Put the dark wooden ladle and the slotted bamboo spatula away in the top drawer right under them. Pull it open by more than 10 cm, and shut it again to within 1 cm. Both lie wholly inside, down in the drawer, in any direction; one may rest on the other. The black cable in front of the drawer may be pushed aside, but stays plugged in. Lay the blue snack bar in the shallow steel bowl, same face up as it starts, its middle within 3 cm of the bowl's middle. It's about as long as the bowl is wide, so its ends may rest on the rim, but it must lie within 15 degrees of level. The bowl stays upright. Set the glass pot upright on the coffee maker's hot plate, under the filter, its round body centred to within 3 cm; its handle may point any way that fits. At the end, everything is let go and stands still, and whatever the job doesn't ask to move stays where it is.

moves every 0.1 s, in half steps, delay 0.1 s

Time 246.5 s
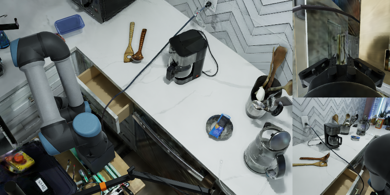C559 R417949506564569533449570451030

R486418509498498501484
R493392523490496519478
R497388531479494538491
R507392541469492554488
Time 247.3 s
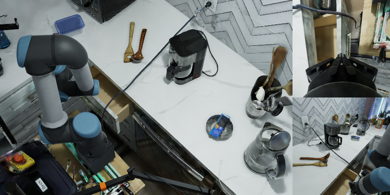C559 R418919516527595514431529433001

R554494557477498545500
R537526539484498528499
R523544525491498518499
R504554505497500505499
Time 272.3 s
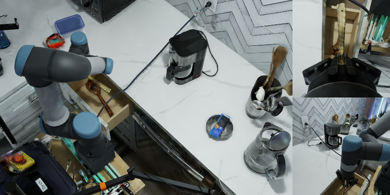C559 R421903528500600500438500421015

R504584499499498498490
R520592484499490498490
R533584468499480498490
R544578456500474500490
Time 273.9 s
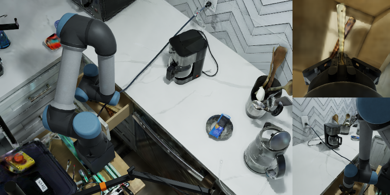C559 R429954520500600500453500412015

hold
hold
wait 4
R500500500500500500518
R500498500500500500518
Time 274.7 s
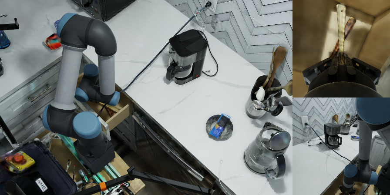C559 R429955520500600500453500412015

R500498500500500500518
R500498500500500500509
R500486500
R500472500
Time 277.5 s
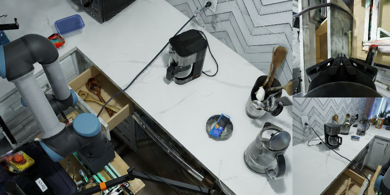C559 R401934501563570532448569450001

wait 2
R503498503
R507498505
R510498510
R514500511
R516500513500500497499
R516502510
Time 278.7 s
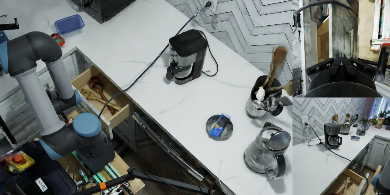C559 R407934507564569533449571451001

R563500555505500493499
R568500561505502493499
R570500564506502492499
R570500564506500492499
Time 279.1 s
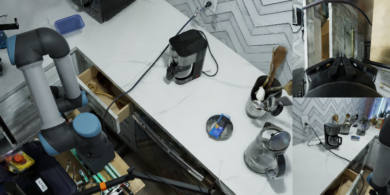C559 R417934517567566536452574453001

R570502564506500492499
R570502564506500492499
R566502559505502493499
R561500556505500493499
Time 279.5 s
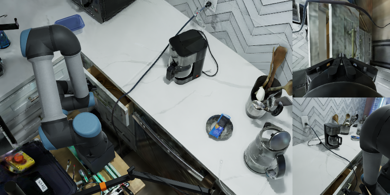C559 R429934529570561538455578457001

R549500545503500495499
R542502538
R529504526
R524504519502500499499
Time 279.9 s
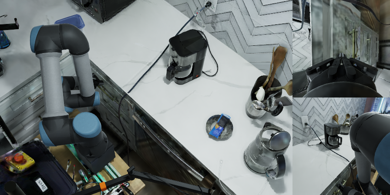C559 R438934537571558540458581459001

R516504513
R512504511
R508502506
R503502503
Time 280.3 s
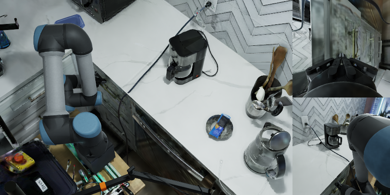C559 R441934539572557540459582459001

hold
hold
R491500492500500503514
R482498484500500503505
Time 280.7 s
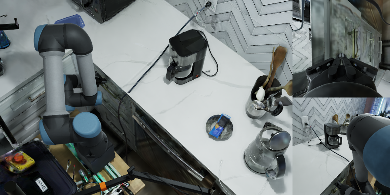C559 R441934539572557540459581459002

R464484468497500505519
R453472458495500507509
R449438456481500521540
R450412464468500534540
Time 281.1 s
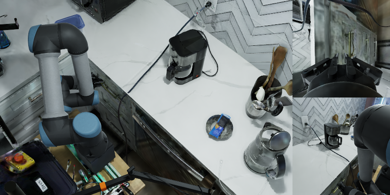C559 R435931534570561538456578457022

R464390478462500542540
R476388489463500540540
R496406501472500533538
R503422507477500526527
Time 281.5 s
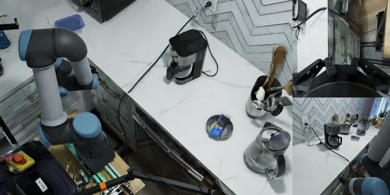C559 R429912530553582521440554441064

R508452509487500516515
R506466508490500510500
R503486503
R500494503
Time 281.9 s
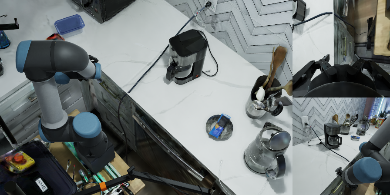C559 R430904531545588514435543437085

hold
hold
hold
hold
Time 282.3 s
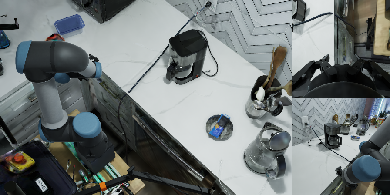C559 R430903531545588513435542437085

hold
hold
hold
hold
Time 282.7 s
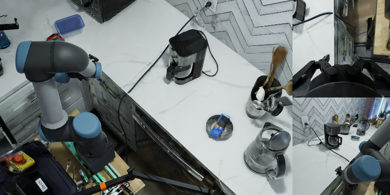C559 R430903531544589513435542437085

hold
hold
hold
hold
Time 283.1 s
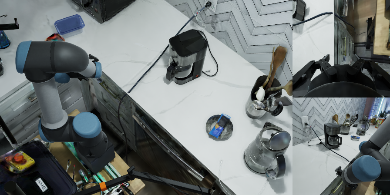C559 R430903531544589513435542437085

done
